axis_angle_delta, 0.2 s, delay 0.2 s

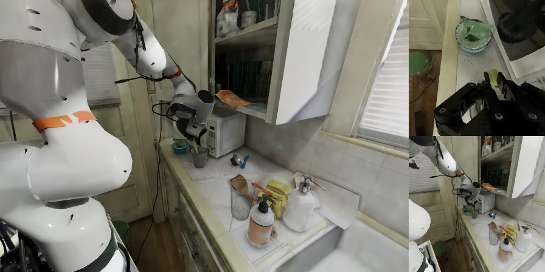R 577 287 154, 27 57 -78, 94 -33 9, 21. Camera 16 -365 511, 66 66 -37, 71 -71 0

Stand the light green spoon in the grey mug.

position: 0.1 0.1 -0.3; rotation: -0.72 0.68 -0.09 0.3; gripper: 0.0
